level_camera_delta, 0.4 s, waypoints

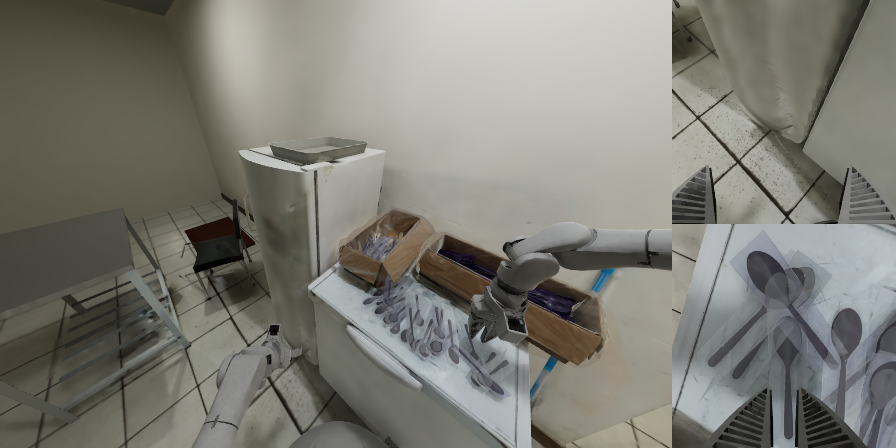R 457 611 327, 7 100 3, -94 6 33, 23. L -200 840 387, 0 87 50, 100 0 0, 119. Base. Camera 663, 1 52 86, 100 -1 0

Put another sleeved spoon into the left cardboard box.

R495535494504498504501 L500500500 B500500499
